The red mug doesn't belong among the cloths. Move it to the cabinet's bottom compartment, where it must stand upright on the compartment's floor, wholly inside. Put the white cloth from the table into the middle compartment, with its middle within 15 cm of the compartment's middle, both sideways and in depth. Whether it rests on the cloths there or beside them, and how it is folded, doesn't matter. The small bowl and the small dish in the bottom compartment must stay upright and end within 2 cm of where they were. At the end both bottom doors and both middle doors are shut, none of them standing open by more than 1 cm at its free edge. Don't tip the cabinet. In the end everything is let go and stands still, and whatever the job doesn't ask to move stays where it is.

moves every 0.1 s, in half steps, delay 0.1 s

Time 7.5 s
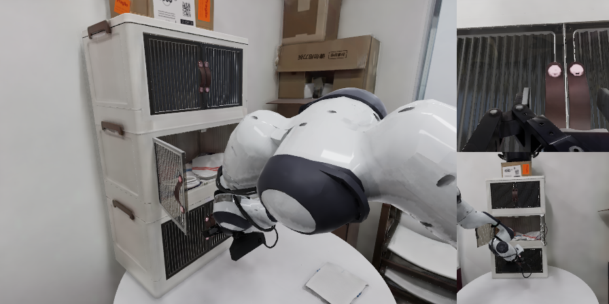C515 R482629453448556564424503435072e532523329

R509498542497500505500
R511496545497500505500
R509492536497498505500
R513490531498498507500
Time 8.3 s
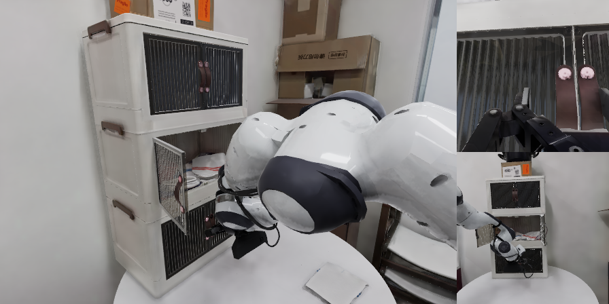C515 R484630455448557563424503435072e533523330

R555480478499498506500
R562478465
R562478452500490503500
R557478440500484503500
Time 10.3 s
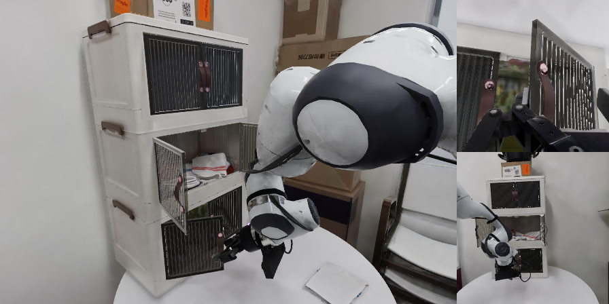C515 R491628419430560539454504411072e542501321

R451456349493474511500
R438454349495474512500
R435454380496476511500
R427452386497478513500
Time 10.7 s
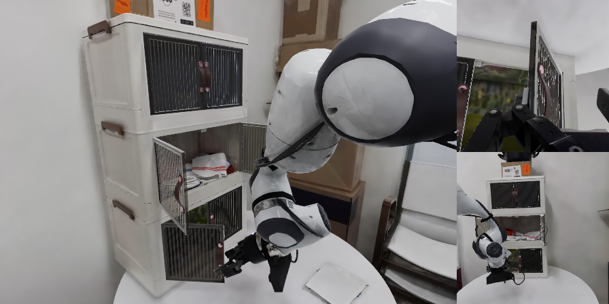C515 R492628404429562534459503409072e545495316

R414450389497478513500
R401448385499476514500
R405448407500480516500
R402446418500482516500
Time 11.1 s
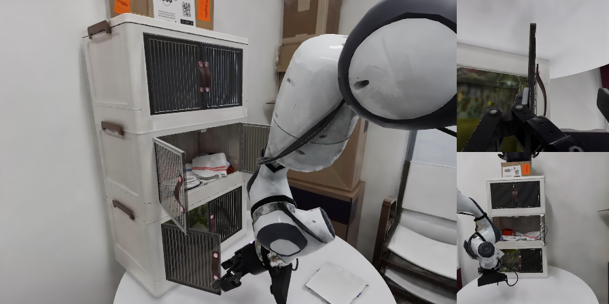C515 R489628392428564529465502406072e547491312

R396444427501482517500
R389442431503482516500
R384440435503482516500e502486462
R383438443503484516500e501490463
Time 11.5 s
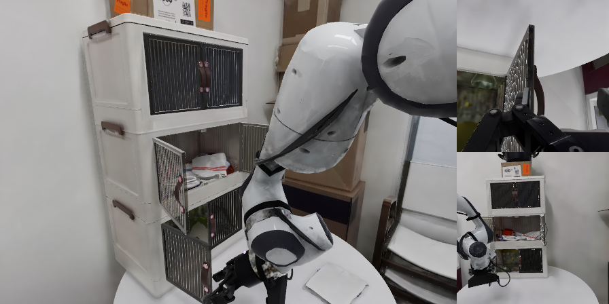C515 R483628380427564523471501404072e548489308

R437434461504492515500
R515444467499500508500
R572448474497504505500
R573454479497504505500
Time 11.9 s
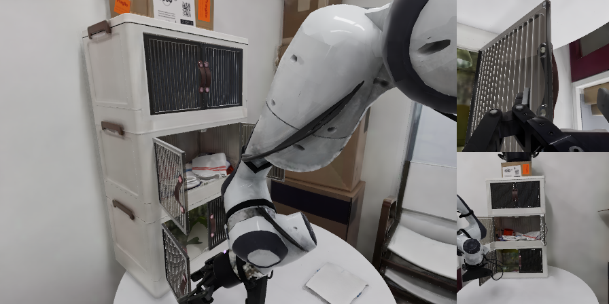C515 R474621376423560521475502403072e550487304

R575448493498504507500
R570444507498504510500
R571444520498504510500
R569442534498504510500
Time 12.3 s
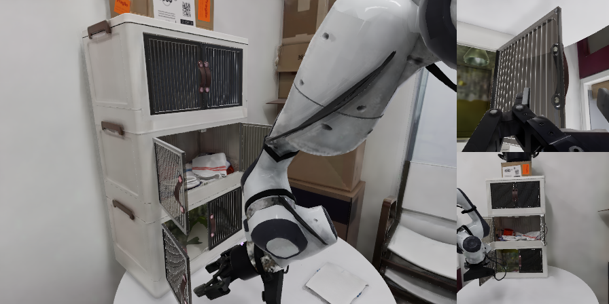C515 R482616379423559525470502405072e556483305

R564438540498504510500
R558438543498504510500
R542426551496504511493
R527414558496504511493
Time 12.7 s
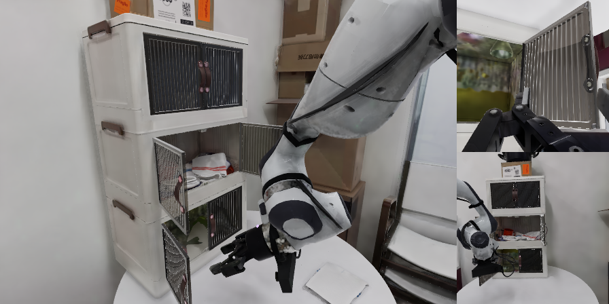C515 R492608390423556531465504406070e564480307

R498396564495504512489
R473384568495502512494
R453380569496502511490
R446380570495502509494
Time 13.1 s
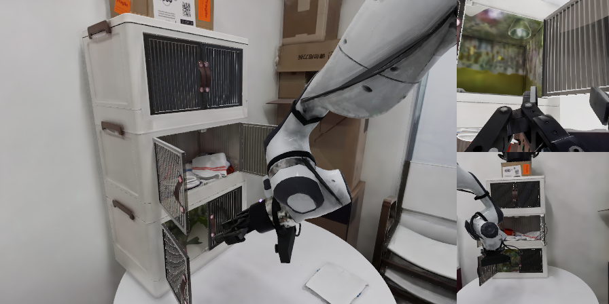C515 R491595401421552533463504407058e569478308

R443384573495502509490
R444386574495502509494
R444390577496502508490
R445394578495502507494
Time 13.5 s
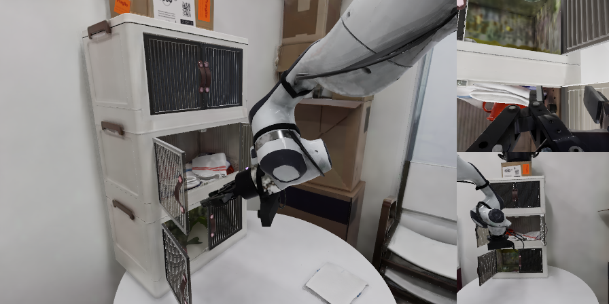C515 R481574415419546536461503408046e570478308

R442400581495502504490
R440406585495502504494
R456444560
R474480534493500498500
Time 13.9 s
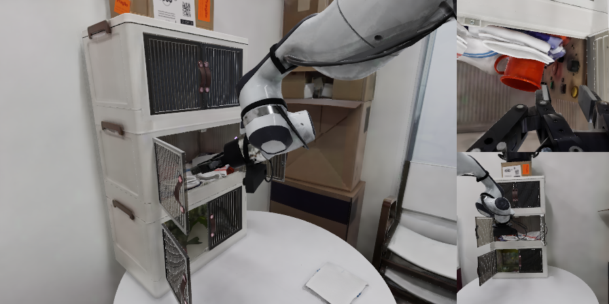C515 R473556427417541538459502409036e568479309

R487510513492498496500
R497520503492498496500
R499516498492498496500
R500512497492496496500
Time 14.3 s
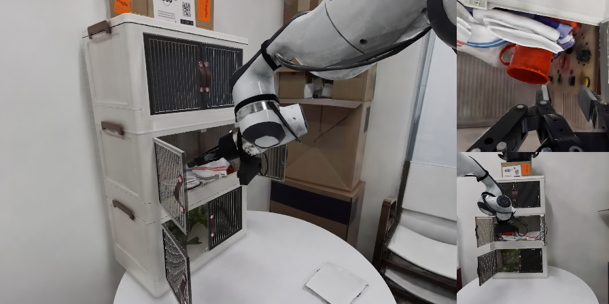C515 R472556429418542538459502409036e565480310

R499508496493496498500
R497504497
R496502495
R497500497
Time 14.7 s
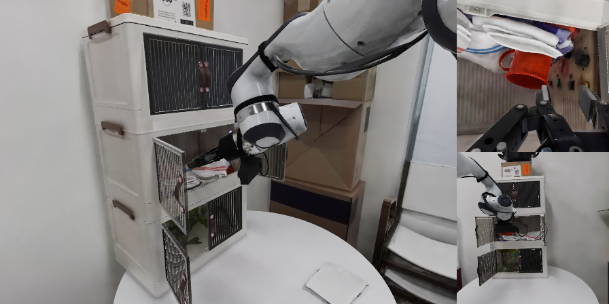C515 R472557429418544537459501409036e565480310

hold
hold
hold
hold
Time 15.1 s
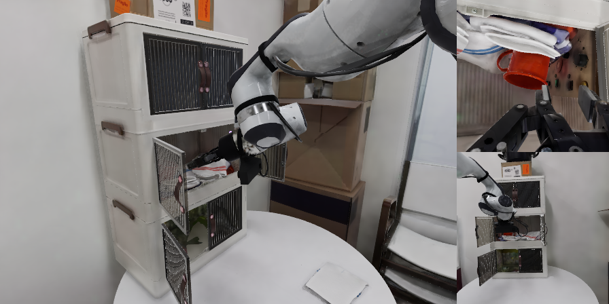C515 R472557428418544536460500408036e564481310

R472500513497504505500
R446500526492508512500
R433502535490510513500
R420508545488512517500
R413510551487514519500
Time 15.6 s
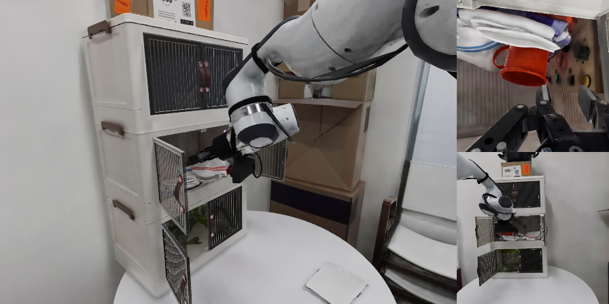C515 R464557431416542535458493409036e559484312

R418508552488514517500
R415506554490516519500
R412502557488516520500
R419500553490514519500
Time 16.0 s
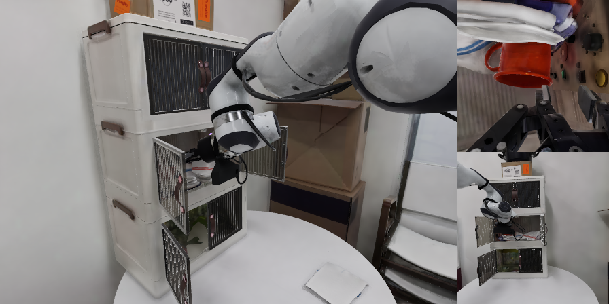C515 R454558436415538537455485412036e551490315

R425510551493512514500
R431516549496510511500
R436524545499508508500
R439528542501508507500
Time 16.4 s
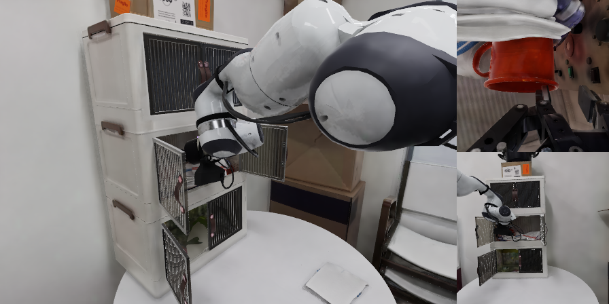C515 R444560441414535538453478415036e544498319

R450522536501508504500
R457514533501508504500
R471504524503508503500
R481508518503508503500
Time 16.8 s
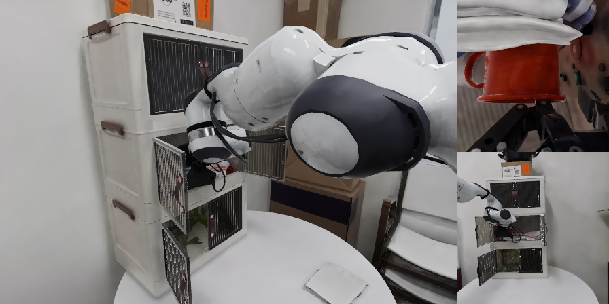C515 R437563444414534538453476415036e540505323

R489502515503508503500
R493498511503508503500
R496498508501508502464
R496496508501508502464
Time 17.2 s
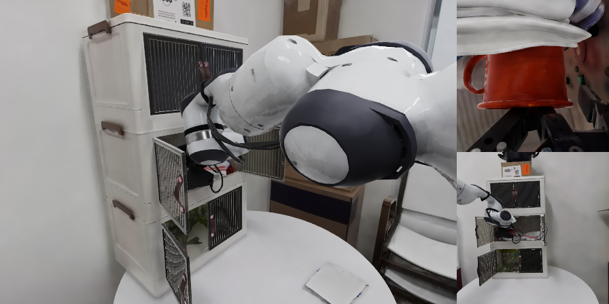C515 R436564446414534538453477415035e538507324

R497496505501506502467
R496498501501502502477
R497500500501500502485
R497500500501500502485
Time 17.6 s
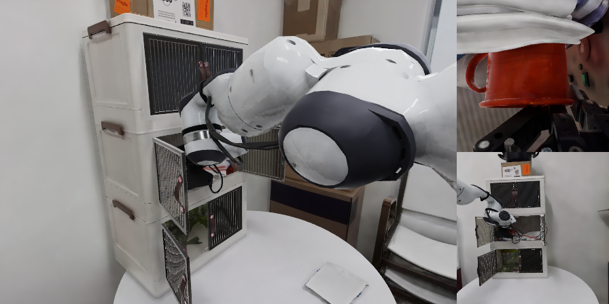C515 R436564447415533541450476416015e538507324

R499500498503498500485
hold
hold
hold
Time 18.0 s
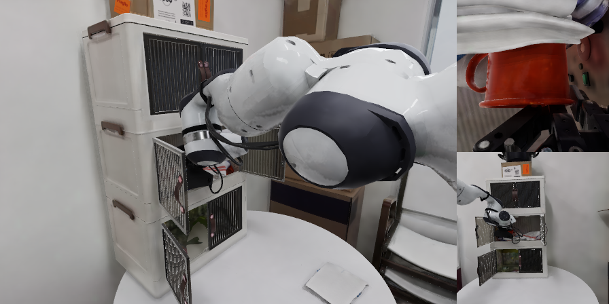C515 R436564447415533541450476416015e538507324

hold
R498476504508502509490
R499452508514504520490
R505434512525500524490
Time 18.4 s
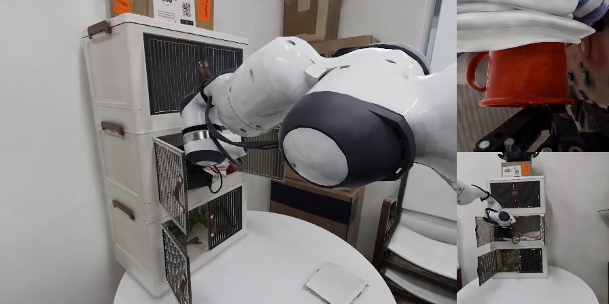C515 R435563447415530542450477416014e538507324

R510420510533496525490
R519414508539492522489
R531410506541490521490
R559426493530492514490e549442493
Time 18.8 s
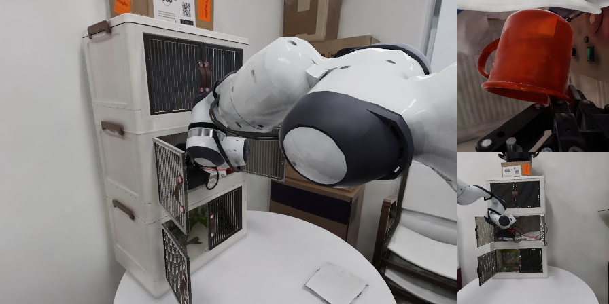C515 R434555449412513545453486413010e539507325

R583442478518494509490e560424482
R601458459508496506490
R605464439502498506490
R592472435
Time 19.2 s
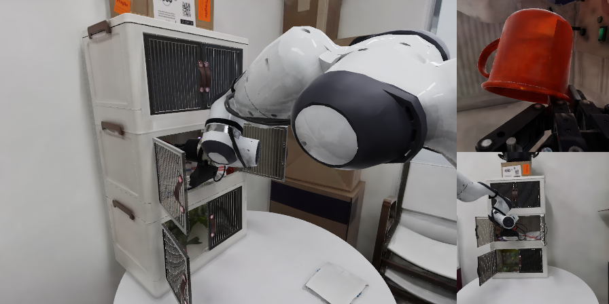C515 R444549451411505545455495411010e544501324

R593478424498496504490
R595482417497494503490
R589486419497494503490
R594492413496494498490
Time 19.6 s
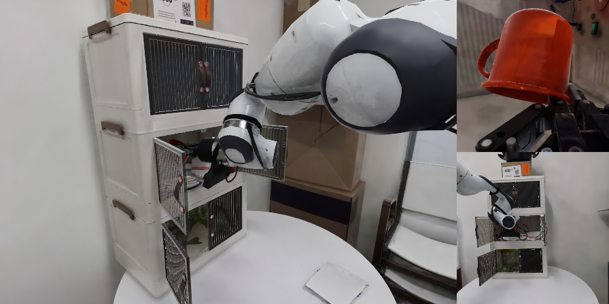C515 R454548446411504546454495411010e551493321

R594498407495492494490
R587500408495492491490
R583508403494490484490
R582516402492490478490
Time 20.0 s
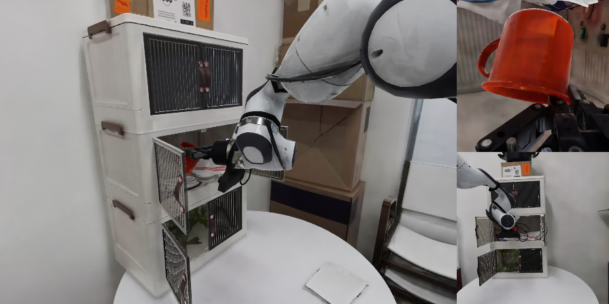C515 R464550439411507545454497411010e559486317

R576522404491492474490
R561514419494494479490
R554510427493494482490
R549512434494494484490
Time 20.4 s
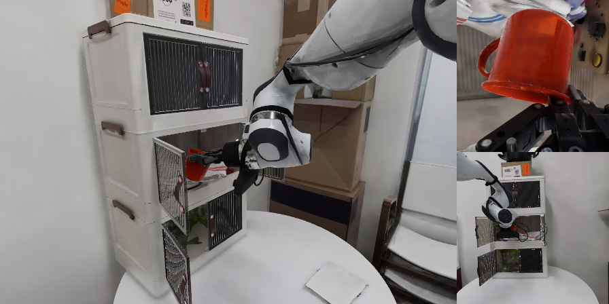C515 R472553430412519543456501410010e567480312

R549514439494494484490
R546514442493494485490
R542510447494494487490
R538508451494496489490
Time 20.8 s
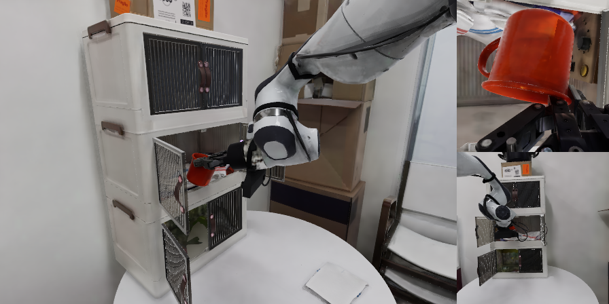C515 R475555426413525542457503410010e571478310

R536506455494496492491
R534506456494496492492
R534506456494496492492
R532504461494496492492
